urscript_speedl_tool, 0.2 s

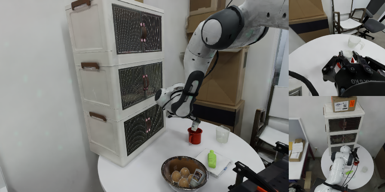R 300 445 900, 70 63 33, 42 0 -91, 43. Camera 591, -2 28 96, 100 6 0

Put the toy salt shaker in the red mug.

speedl(in_tool([-0.126, 0.003, 0.067, 0.00, 0.00, 0.00]), a=5)
rq_move(243)
